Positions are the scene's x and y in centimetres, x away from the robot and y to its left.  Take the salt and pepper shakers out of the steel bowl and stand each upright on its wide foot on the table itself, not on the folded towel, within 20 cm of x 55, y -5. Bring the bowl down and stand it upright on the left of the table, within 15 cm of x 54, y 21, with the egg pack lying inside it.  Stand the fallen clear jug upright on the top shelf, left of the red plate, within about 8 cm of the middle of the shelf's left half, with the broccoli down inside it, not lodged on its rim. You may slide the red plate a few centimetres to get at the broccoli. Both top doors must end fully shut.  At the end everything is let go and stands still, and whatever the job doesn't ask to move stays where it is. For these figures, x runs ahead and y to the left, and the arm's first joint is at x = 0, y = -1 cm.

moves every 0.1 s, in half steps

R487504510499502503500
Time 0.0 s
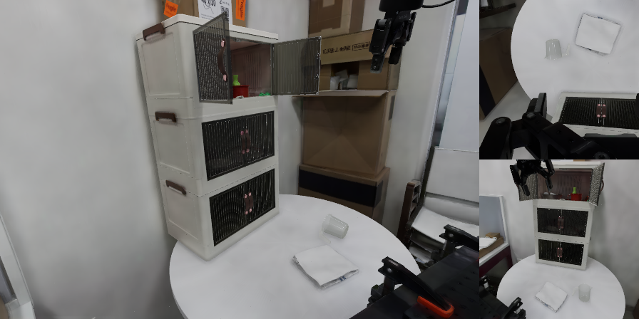C517 R584501397505595531423524441087e626429266

R475510520499506506500
R444520542498512513500
R417526563497518518500
R385534587496524524500
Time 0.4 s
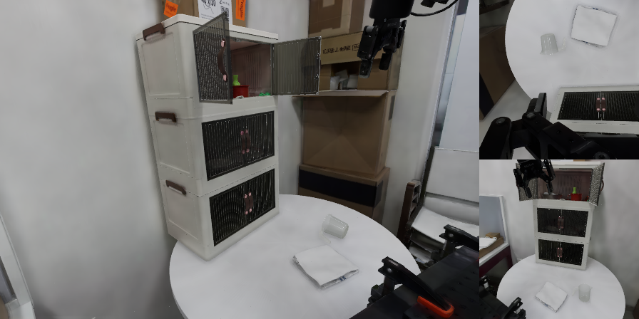C517 R580503400502595532420521443087e625427270

R363542605493528528500
R350548618491532531500
R345552626489534532500
R344554631489534532500
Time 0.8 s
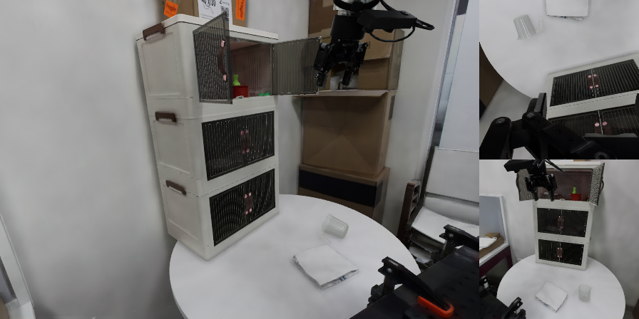C517 R559510415491595530410505456087e615420292

R342552632491534531500
R340548634491534531500
R339544632490536534500
R339520627488538542490
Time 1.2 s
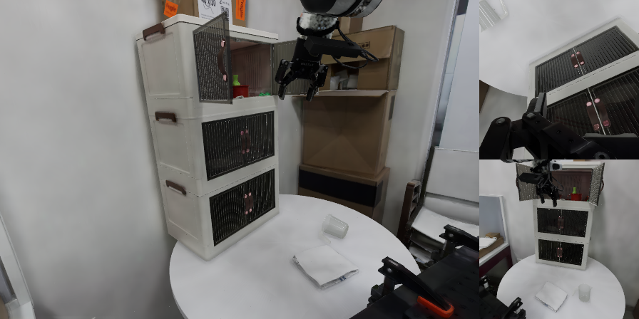C517 R537518432480594528405488472086e603419314

R342498625487540551490
R355462612483538557478
R367436601483538560487
R384410586482536563473
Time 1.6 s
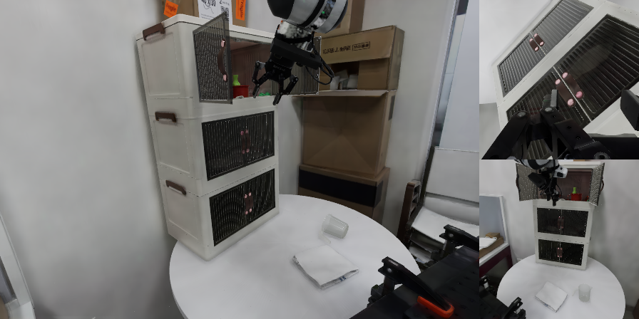C517 R517514446459587527409460493063e595423328

R394396572483534564483
R398394570483530564471
R398398570484528562480
R391432579487520548485
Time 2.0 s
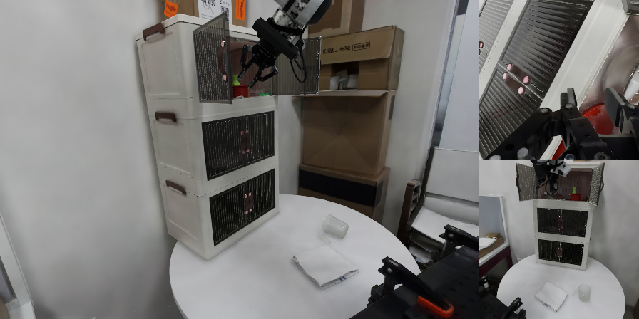C517 R502499454439573529426434511034e592426334

R386462589490512534495
R393494589494508520500
R401510587496506512500
R420514573496504509500
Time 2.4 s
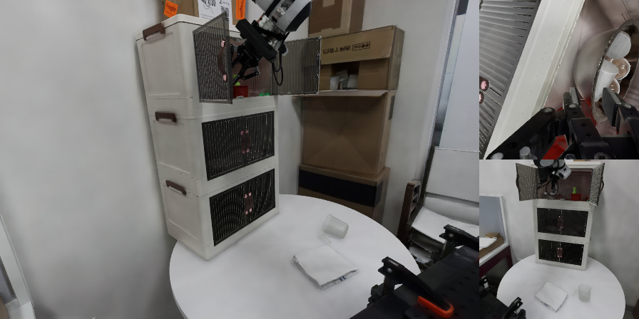C517 R489498464432568529433427516029e586432343

R436508560499504506500
R459500544
R474492530
R487488520
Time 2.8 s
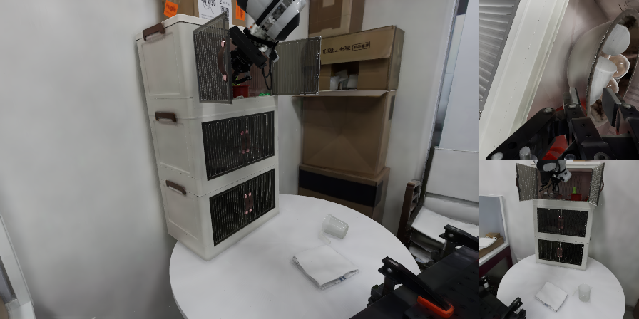C517 R483500469431567529435426516029e582437348

R492488514
R495490510
R495492510
R495494508
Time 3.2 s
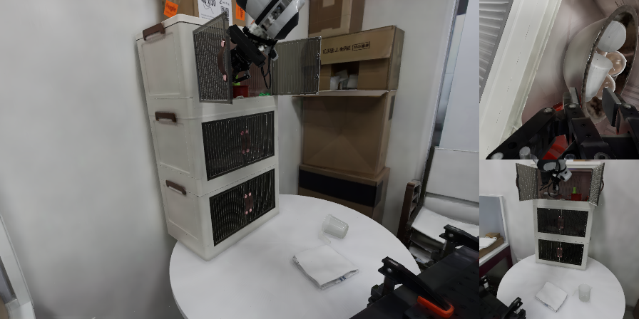C517 R483499470431567530435426517029e582437349

R496498505
R497500502
hold
hold
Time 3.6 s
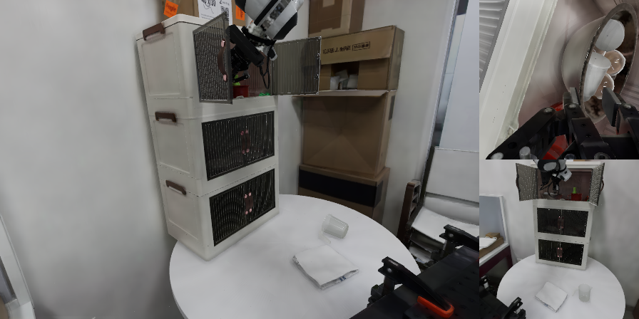C517 R482499470432567530435426517029e581438350

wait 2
R494508509504500500500
R487516517508500498500
R476528529512500497500
R464538536517500497500
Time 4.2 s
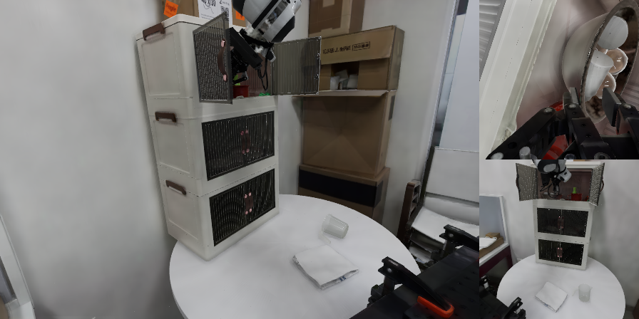C517 R481501472432567532435426516029e580439351

R459542537515498498500
R456542536511498498500
R463534532509496499500
R468526529507498500500
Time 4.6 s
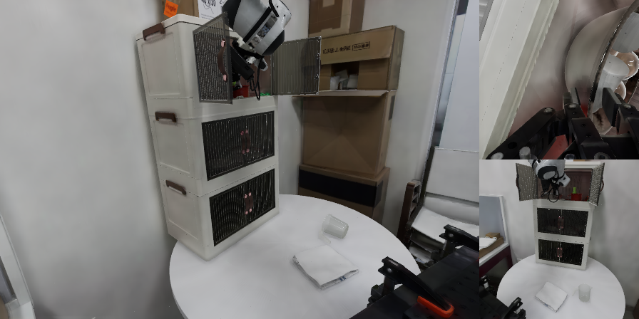C517 R475507475433566534434426513029e576445355

R480514521506498501500
R489504516
R495498510
R498496508
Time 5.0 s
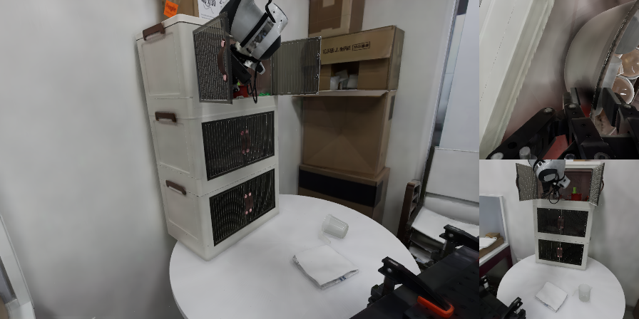C517 R473509477433566534434426513029e574448357

R500496504
hold
R501500502504498500470
R501500502503498501470
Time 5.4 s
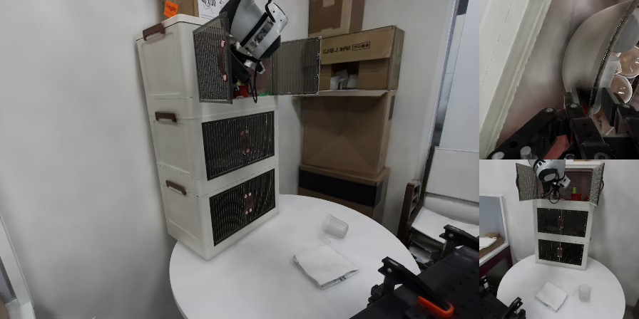C517 R473508478433565535434426512027e574448357

R501502502502498499472
R500500500500500500483
R500496500501500502490
R500492500501500502490
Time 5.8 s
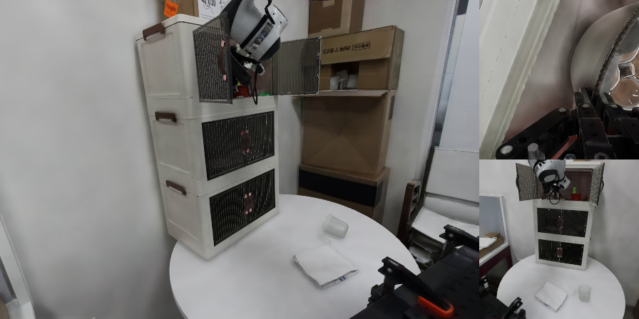C517 R473510478433566535433426511009e574448357

R500490500501500502490
R499490498
R499490498
R501492497
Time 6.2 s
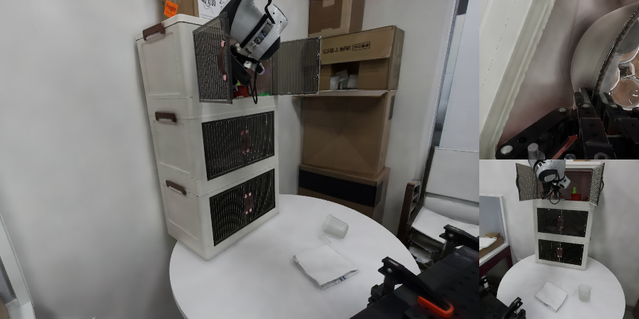C517 R473509478433565535434426510009e574448357

R501496497
R509488492
R517482485
R528470476
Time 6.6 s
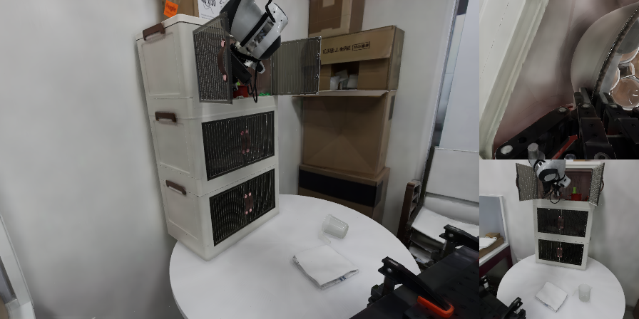C517 R473507478432565535434426510009e575447357

R537466468
R538470463
R537476461
R527490464
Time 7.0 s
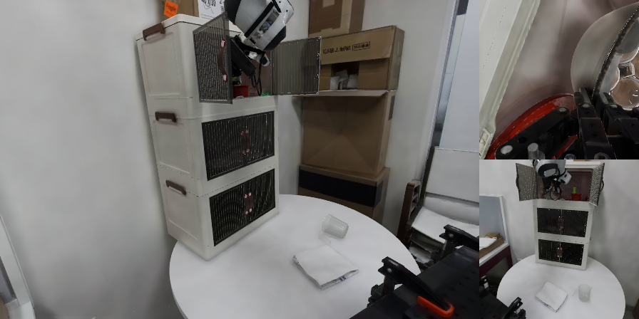C517 R477501477432564536434425510009e577443354

R520500471
R513508475
R511510479
R508508483
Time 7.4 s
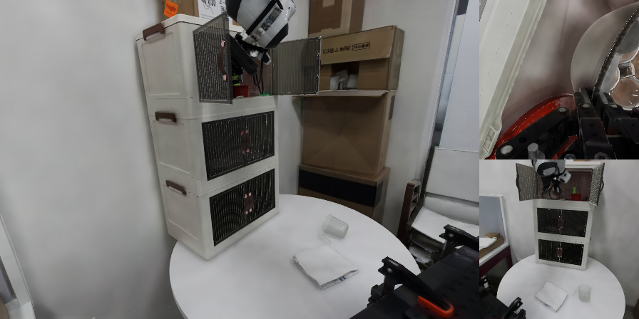C517 R478501475433565536434426510009e578442353

R509506485
R508502486
R505500490
R503500493
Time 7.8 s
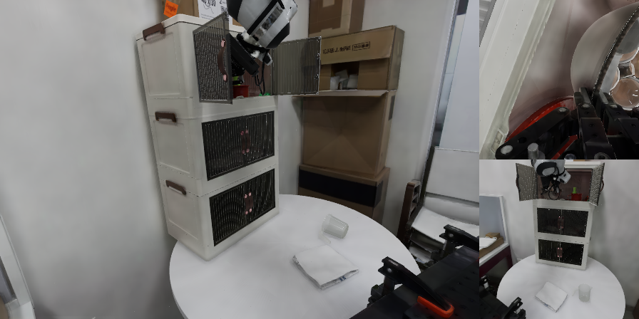C517 R479502474433565535434426511009e579441352

hold
hold
hold
hold
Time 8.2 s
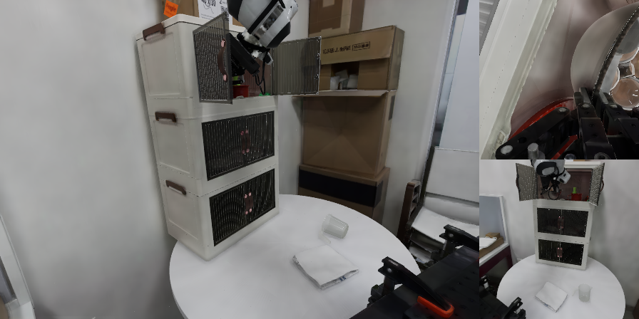C517 R479502473433565535434426511009e579440351

hold
hold
R511488503499500494490
R524476504498500489490
R551458499496502482490
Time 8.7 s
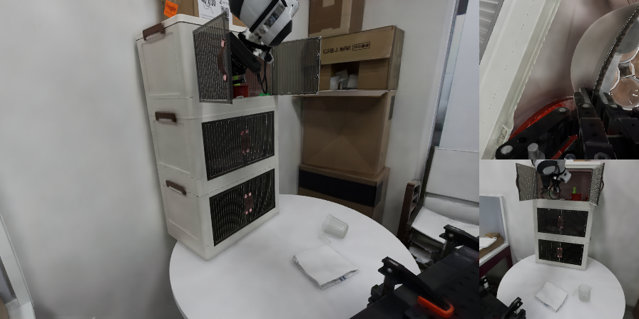C517 R480501473433566534433427510009e579440351

R571442494493504476490
R592448469495504480490
R607460446496504486490
R622482423496504490490
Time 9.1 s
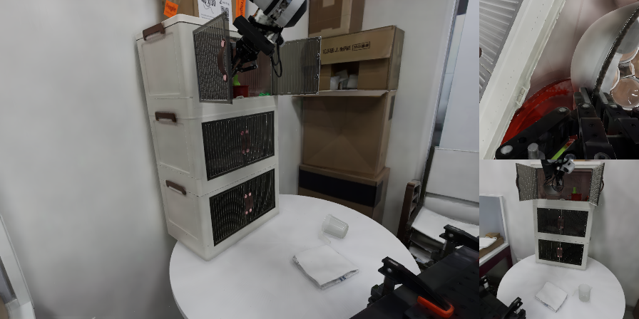C517 R493493471439572533427432511009e585433344

R632498405498504492490
R637506395
R640508388
R642508387
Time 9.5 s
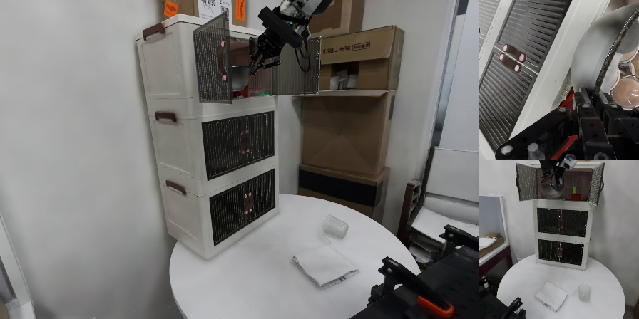C517 R512493459440574532426434513009e594424331

R642506384
R635518387502494499490
R628528388502488499490
R592560408500470500490
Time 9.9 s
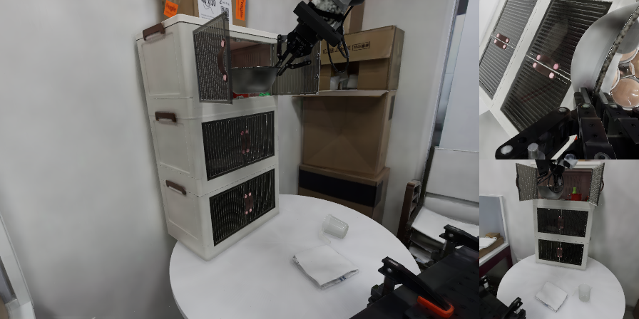C517 R531496444439574529425434510009e603419317

R557586432500458500490
R516606462502446499490
R492618486502442499490
R476630499502440499490
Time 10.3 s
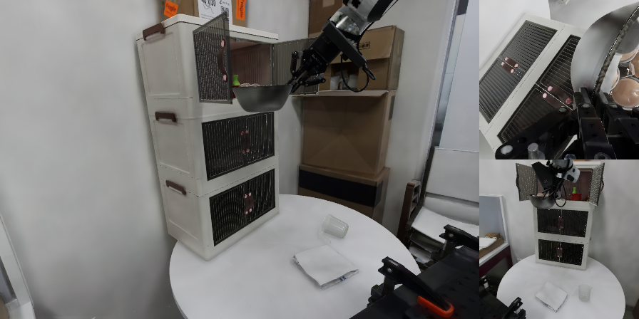C517 R536510433433573512426434489009e605420318

R469638507502438499490
R466648507502440499490
R466656502502440499490
R468662489500446500490
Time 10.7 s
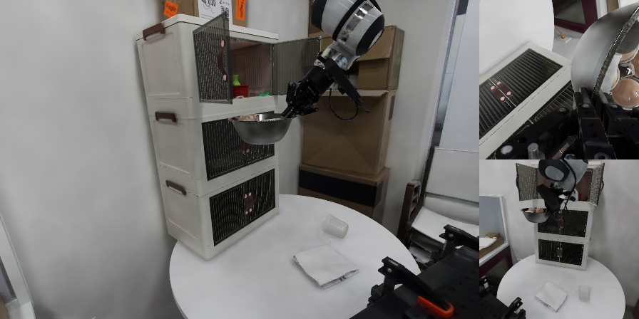C517 R532532428433574491433434466009e599424333

R469664477500450500490
R470664467500454500490
R469662461500456500490
R468660456500458500490
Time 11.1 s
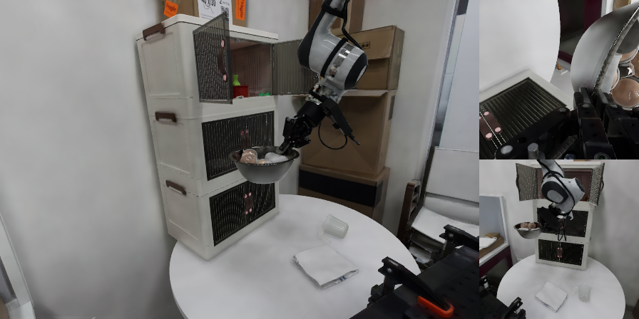C517 R528556420437574475443434451009e592432347

R470662455500458500490
R472664454499458498490
R472668454501456497490
R468672456501454497490
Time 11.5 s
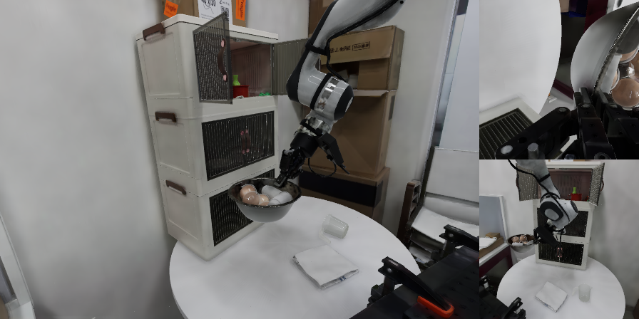C517 R524577409442572462456433441009e586443358

R466674455501452494490
R458676455503450493490
R453678454503448493490
R454678460506454494490
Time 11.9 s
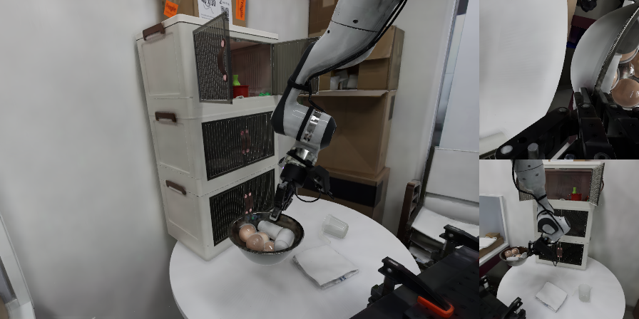C517 R519599399452571449471432432009e579458367

R457678468506458494490
R472674485504470495490
R482670497504478495490
R492660510504486495490
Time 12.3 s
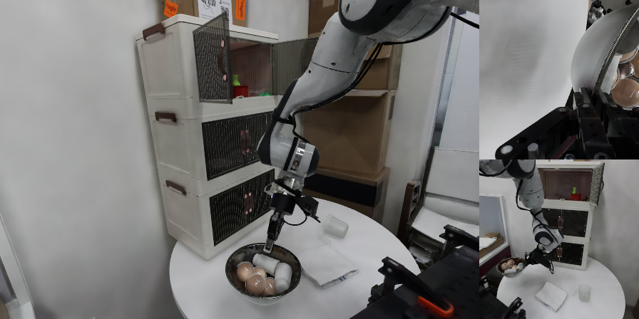C517 R514621394460572443481433428009e572475372

R499652514504492495490
R501628516502494496490
R499610514502496496490
R497588514502496496490
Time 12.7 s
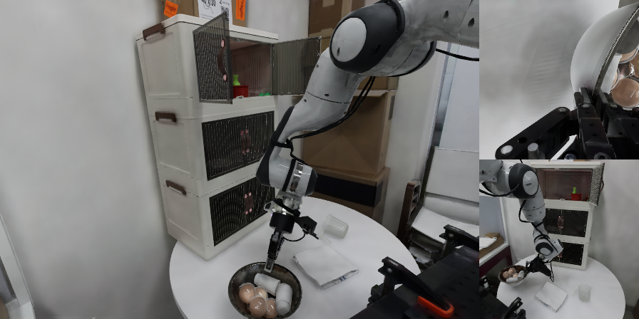C517 R514636394461572443482433428009e570489375

R498572513502496496490
R500552512502496496490
R501538509
R501528506
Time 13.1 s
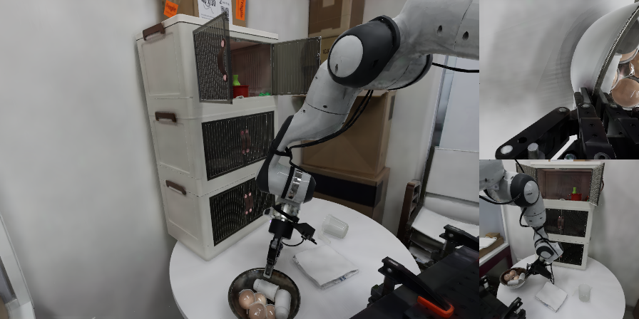C517 R513642395461572443482433428009e570495375

R503522505
R504520502
R506518501
R503514501
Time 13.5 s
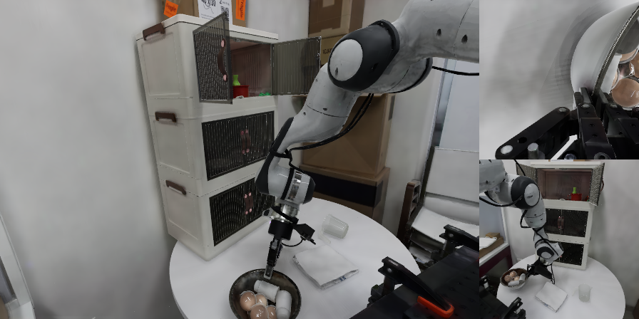C517 R514644396463573442484434427009e570497376

R501510502
R500504500
hold
hold
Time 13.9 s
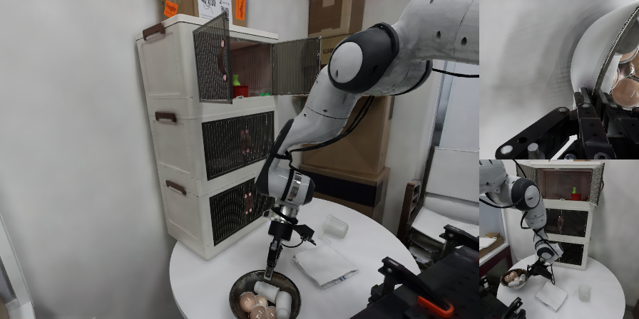C517 R514644396463573442482434427009e570498376

hold
hold
R502500499502500499520
R502500499502500499520
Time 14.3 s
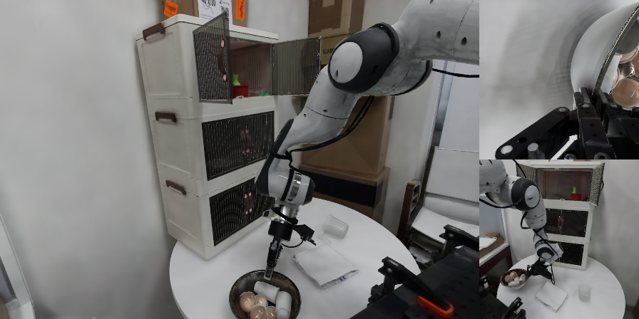C517 R514644396463573442482434427009e570498376

R502500499502500499520
R502500499502500499511
R502500496
R502500496
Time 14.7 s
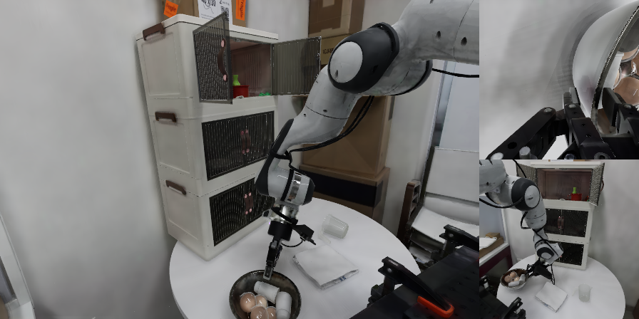C517 R513645396463574443482434427029e570498376

R502500496
R502498496
hold
hold
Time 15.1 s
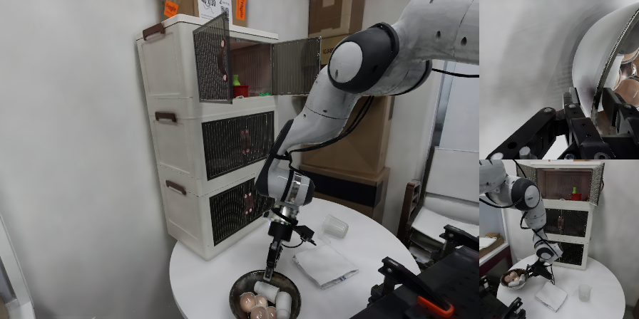C517 R514645396464574443482435427029e570498376

R500496500
R501496502
R506484510
R514472519
R525444536
R536418546
R542384545497494502500
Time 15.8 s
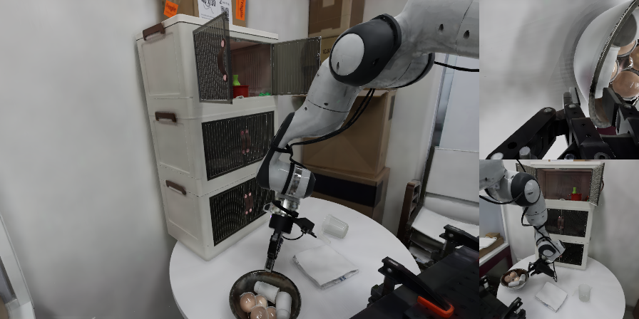C517 R515639401463575445482436425029e571493376

R545360538497488502500
R547380518501466506500
R546410498507446507500
R544448480511428510500
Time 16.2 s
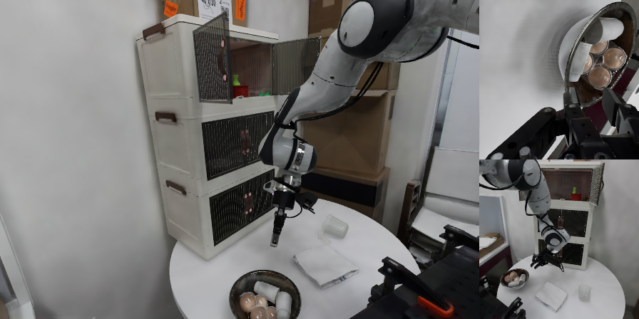C517 R521622406471576442495438421029e574482376

R542476472513420510500
R540492470515416512500
R540494473515414512500
R540492478513412513500
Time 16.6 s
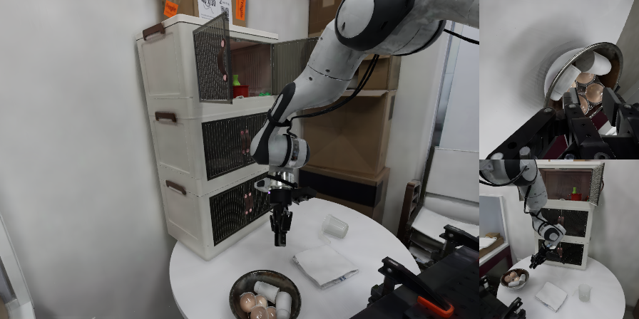C517 R525621403488580441526445421029e571479374

R538488481512412512500
R533488485510412513500
R528488485507412512500
R518492484505410511500
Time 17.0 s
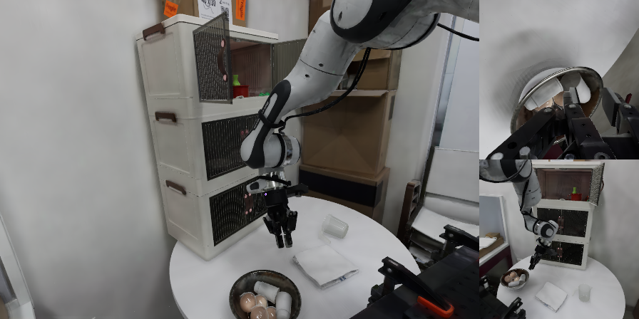C517 R528620400511584446564453440029e566476370

R511494484502410511500
R501498483498410508505
R494500483495412508505
R484502482491412505506
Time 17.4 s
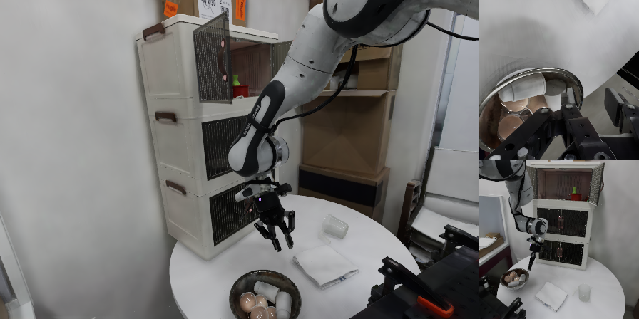C517 R527620397530585457586456473034e561475365

R479504480488412503500
R471506480484412501500
R464510484480414498500
R458516488479414496506
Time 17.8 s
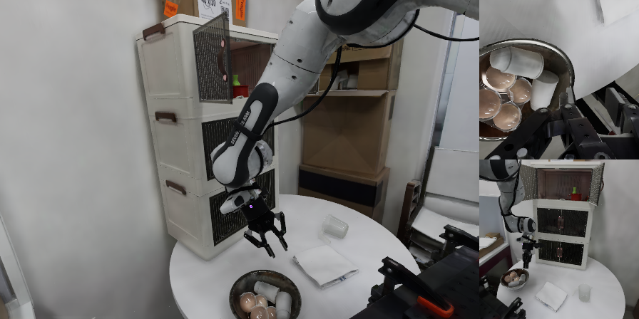C517 R523619392546584470589457514036e554476360

R455520492479414496506
R454524493480414494507
R453524492480414494500
R453524492479416492500
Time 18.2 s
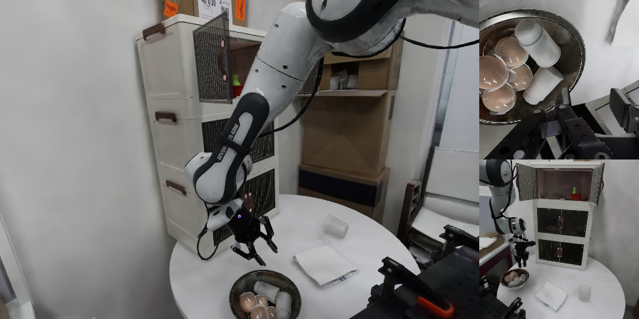C517 R515621389557581486573458554044e548480355

R453522492479416492500
R455522495480420491505
R458522497481424493505
R471542502486442492505e490556504
